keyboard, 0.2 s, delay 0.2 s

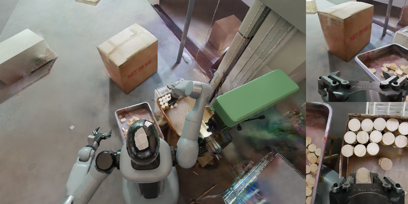R 154 1318 648, -6 100 -4, 84 8 54, 33. L -388 1260 424, 16 58 80, 98 0 -19, 101. Camera 2044, -1 89 46, 100 1 0

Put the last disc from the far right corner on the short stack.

R> d3 r1 s1 j1 x6
